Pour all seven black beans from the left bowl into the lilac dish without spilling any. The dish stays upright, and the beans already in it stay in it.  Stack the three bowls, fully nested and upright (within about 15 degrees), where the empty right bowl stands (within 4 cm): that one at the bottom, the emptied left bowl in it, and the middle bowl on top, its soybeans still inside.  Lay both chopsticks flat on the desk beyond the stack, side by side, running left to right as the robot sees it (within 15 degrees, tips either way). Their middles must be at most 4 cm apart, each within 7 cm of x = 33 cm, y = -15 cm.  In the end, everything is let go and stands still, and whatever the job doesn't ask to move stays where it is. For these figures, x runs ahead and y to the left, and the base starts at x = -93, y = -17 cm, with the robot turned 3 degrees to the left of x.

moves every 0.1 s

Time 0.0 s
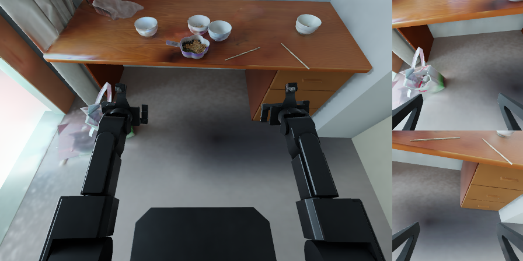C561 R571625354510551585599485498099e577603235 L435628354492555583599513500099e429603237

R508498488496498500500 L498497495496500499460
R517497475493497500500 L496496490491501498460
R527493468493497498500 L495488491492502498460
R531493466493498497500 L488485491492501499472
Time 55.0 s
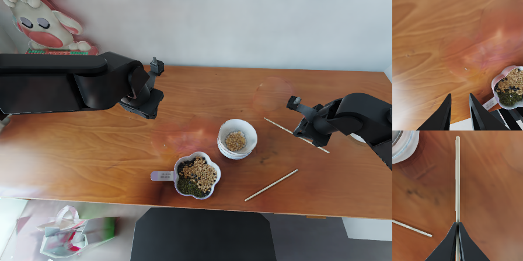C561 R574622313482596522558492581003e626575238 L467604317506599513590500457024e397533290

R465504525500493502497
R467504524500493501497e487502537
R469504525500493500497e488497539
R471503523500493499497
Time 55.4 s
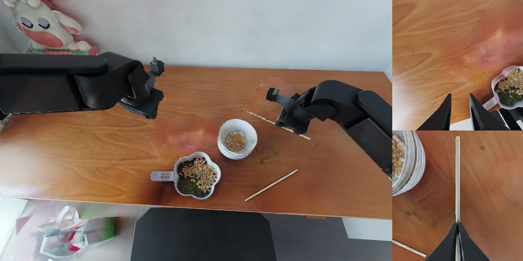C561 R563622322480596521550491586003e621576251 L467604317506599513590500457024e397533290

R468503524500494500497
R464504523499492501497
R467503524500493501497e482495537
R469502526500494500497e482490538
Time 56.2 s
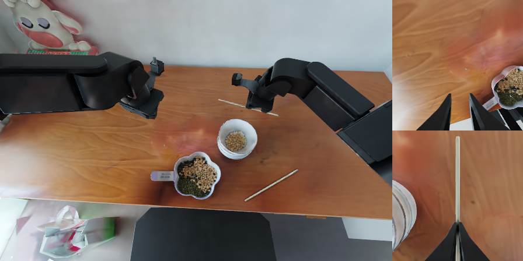C561 R541622340476595518531490594003e605574275 L467604317506599513590500457024e397533290

R469502524500493499497e474488534
R468502525500494499497e472487534
R469504524500492498497
R469505522500493499497
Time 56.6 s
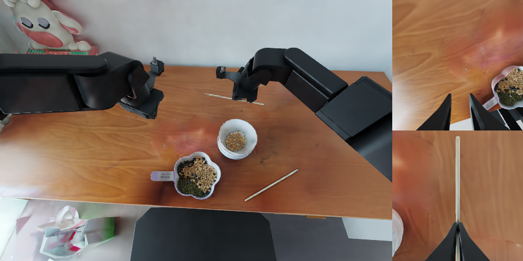C561 R532623348475595517523489597003e597570285 L467604317506599513590500457024e397533290

R468510519499493499497
R468515518499492499497
R473515514499494498497
R477519508499495498497
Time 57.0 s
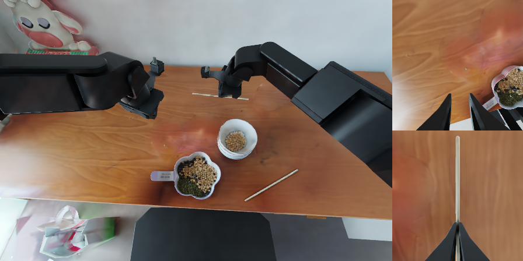C561 R520628355473595515512488599003e584567294 L467604317506599513590500457024e397533290

R481522505500495498497
R483522502499496498497
R485514501499496499497
R490511502
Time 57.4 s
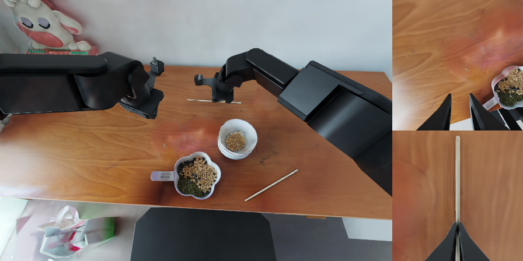C561 R516635356473595513507488599003e578567297 L467604317506599513590500457024e397533290

R494511503
R493511501
R492509500
R491507500500498499497
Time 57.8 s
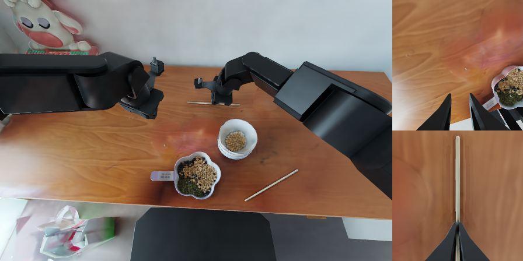C561 R516639356473596513506489599003e575566298 L467604317506599513590500457024e397533290

R492507500
R493506500
R492506501
R492503501
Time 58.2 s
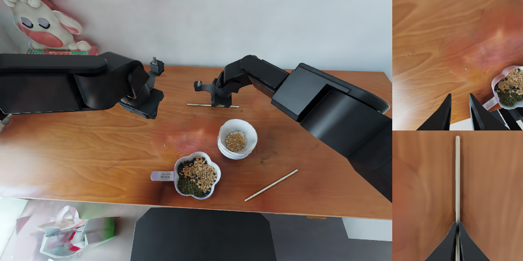C561 R515642356473596513506489599003e574567298 L467604317506599513590500457024e397533290

R492501500
R493499501
R493499501
R493499501
R493499500
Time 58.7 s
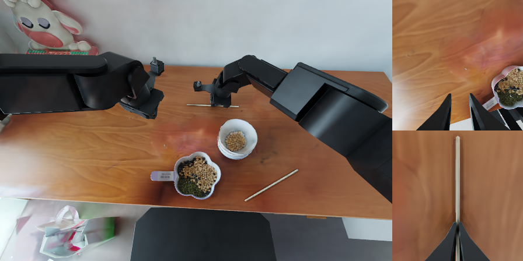C561 R515643356474596512506489599003e573566299 L467604317506599513590500457024e397533290

R493499500
R496499500
hold
hold
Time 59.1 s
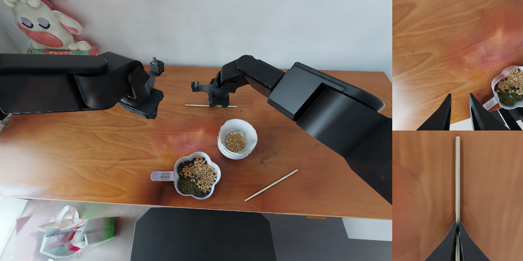C561 R513642356474596512505489599003e572566299 L467604317506599513590500457024e397533290

hold
R500500501501500500523
R500500500501500500523
R500500499500499500517
hold
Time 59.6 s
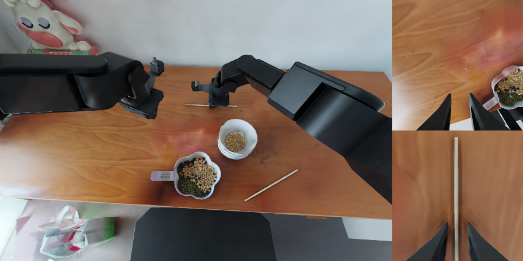C561 R513642356474596513505488599025e572566299 L467604317506599513590500457024e397533290

hold
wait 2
R502486498
R503471496
R502455493500498503500
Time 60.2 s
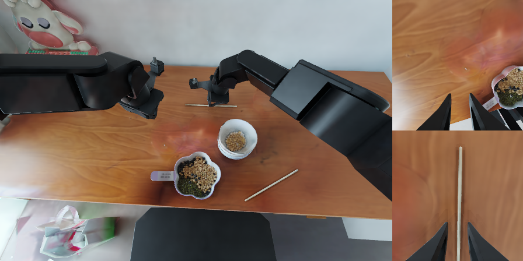C561 R513635354476596512503489599025e575566298 L467604317506599513590500457024e397533290

R510452490500497503500
R513453486501497503500
R513455482501496502500
R515463474501494502500
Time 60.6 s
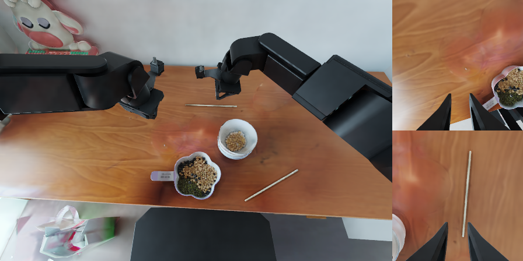C561 R518618348475596509497490599025e587565295 L467604317506599513590500457024e397533290

R518469469500494502500
R521482466499494502500
R521491467500494501500
R517495472500496501500e530488488
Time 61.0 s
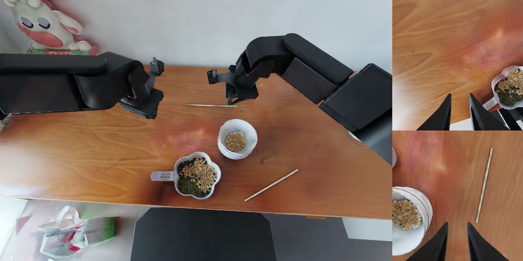C561 R525612335473596506490491599025e598564289 L467604317506599513590500457024e397533290

R517496471500495501500e530484489
R523497469499493498500
R518494474499495500500
R517498472499495501500
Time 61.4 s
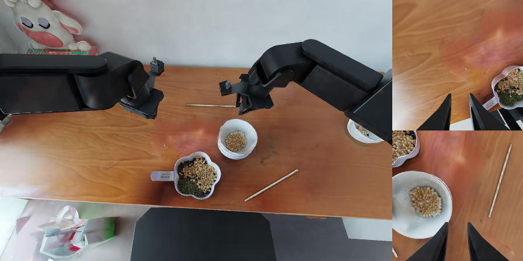C561 R532610325474596504482492598025e608560284 L467604317506599513590500457024e397533290

R518501465498495501500e526488484
R519501468498496500500e525486485
R521499469499494498500
R517495470499494500500
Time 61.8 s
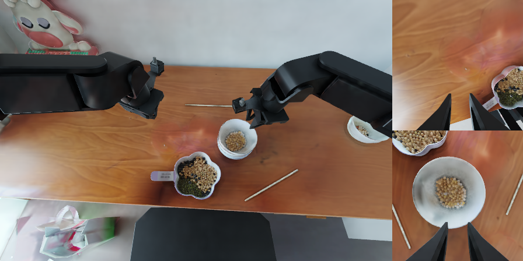C561 R539611313474597500475493597025e617557278 L467604317506599513590500457024e397533290

R516497470499495501500
R519501468498496500500
R519500467498495500500e520489480
R517498471499496500500e519488482
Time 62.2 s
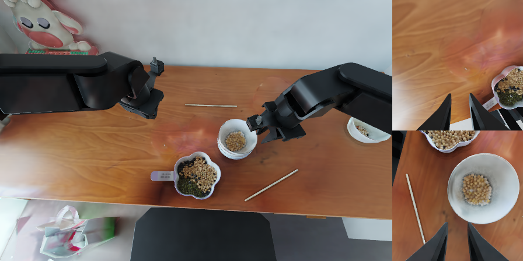C561 R545611301473596496469495595025e624554271 L467604317506599513590500457024e397533290

R520500471499495499500
R519502467499494500500
R518503472498496499500
R517507475499497499500
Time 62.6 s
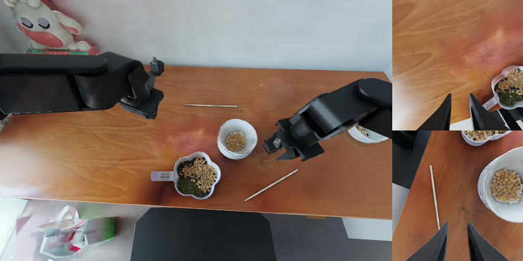C561 R552613290476597493462497592025e630552264 L467604317506599513590500457024e397533290

R515512476500496501500
R512511477498498501500
R511511486499499499500
R508513491
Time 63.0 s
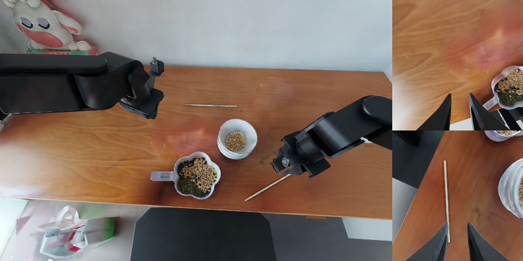C561 R555619283476597491457498590025e632553259 L467604317506599513590500457024e397533290

R507514490499499501500
R507509491
R507506499
R508508500
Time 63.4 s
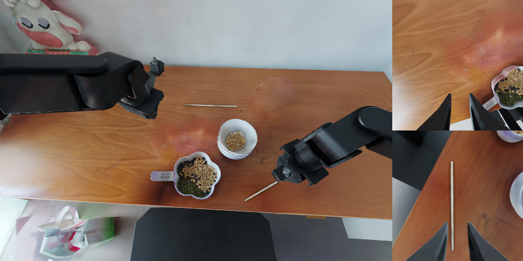C561 R556623279475596489455498589025e632555256 L467604317506599513590500457024e397533290

R508509498
R508508499500501499500
R508506501
R506506501
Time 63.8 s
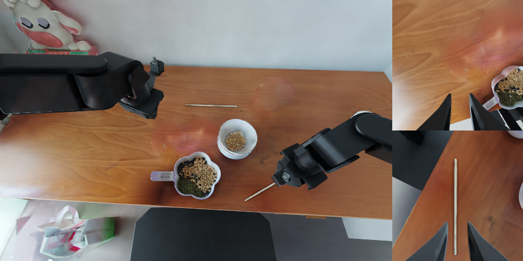C561 R557626278475596489454498589025e632557255 L467604317506599513590500457024e397533290

R506506500
R506505500500501499500
R505503501
R504501503
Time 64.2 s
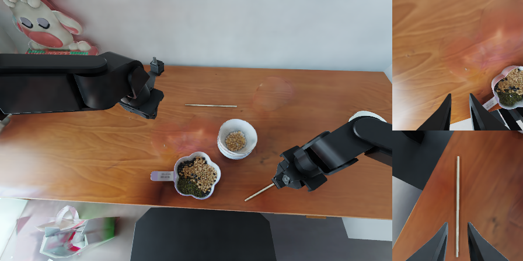C561 R558628277476596489454499589025e632557254 L467604317506599513590500457024e397533290

R503500503
R503500502
R502500503
R503500503
R502500502
hold
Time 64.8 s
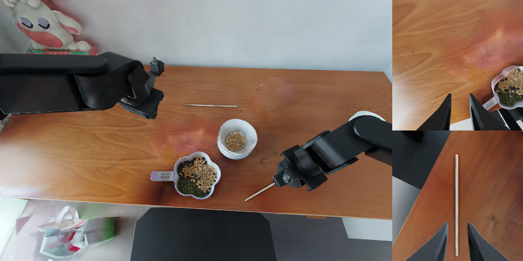C561 R558628278476596489455499589025e632557254 L467604317506599513590500457024e397533290

hold
hold
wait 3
R501511500499500500511
R502520500500500500511
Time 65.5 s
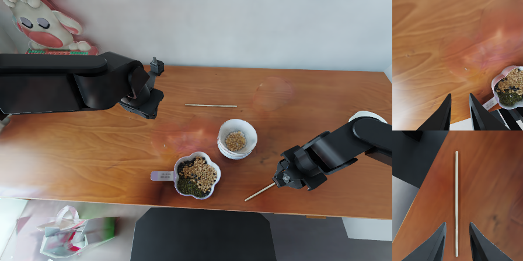C561 R559629278476596490455498589030e632558253 L467604317506599513590500457024e397533290

R499518499499500500506
R494514499
R491513502
R492513499
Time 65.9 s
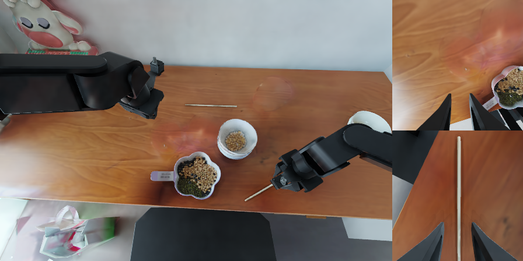C561 R561637278477597489455499589035e631560252 L467604317506599513590500457024e397533290

R493511499
R493507500
R492506499
R492507499
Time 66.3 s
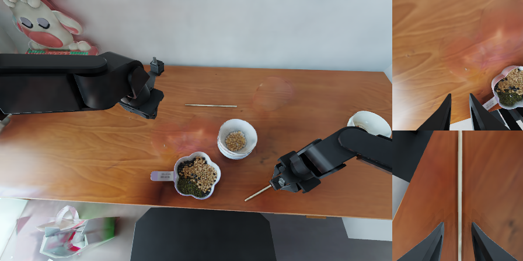C561 R562640279478597489455500589035e630562252 L467604317506599513590500457024e397533290

R492506498
R492506498
R493508499
R492506498
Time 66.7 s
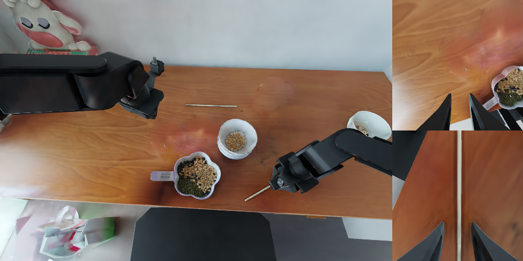C561 R562642279477597489455499589035e630563252 L467604317506599513590500457024e397533290

R491503497
R491501497
R491501497
R491501497
R491501497
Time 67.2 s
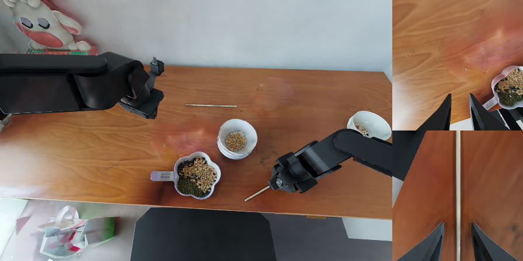C561 R561642279477597489455499589035e630563252 L467604317506599513590500457024e397533290

R493501497
R497501498
hold
hold
hold
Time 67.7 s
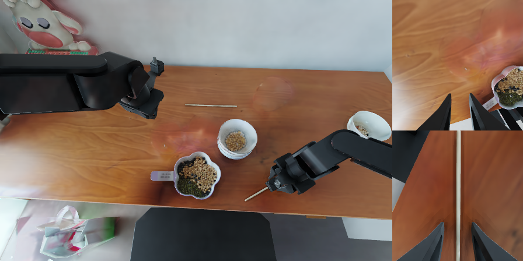C561 R560642278477597489455499589035e629564253 L467604317506599513590500457024e397533290

R499500500500500500465
R499500500500500500465
R500500500500500500480
hold
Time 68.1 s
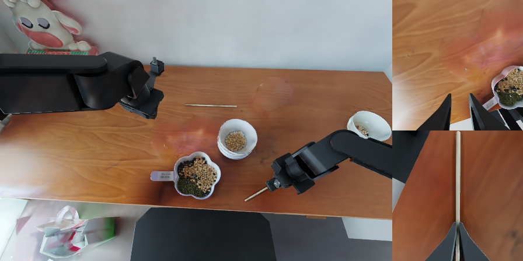C561 R560642278476596489454499589003e629564253 L467604317506599513590500457024e397533290

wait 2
R501489500
R501479500
R500465503
R504455506
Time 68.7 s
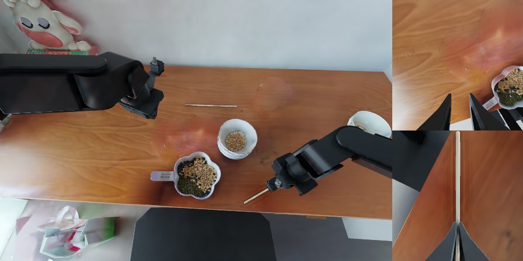C561 R557635276475596486455502589003e630562253 L467604317506599513590500457024e397533290

R507456509504499500497
R506462507503499500497
R504477505
R504490504
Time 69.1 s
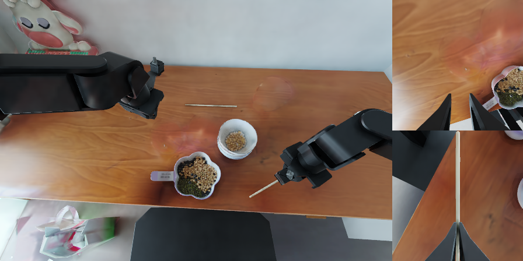C561 R558624278475596487455500589003e633555254 L467604317506599513590500457024e397533290

R504496501
R504497500
R505497501
R504496501
R504497501
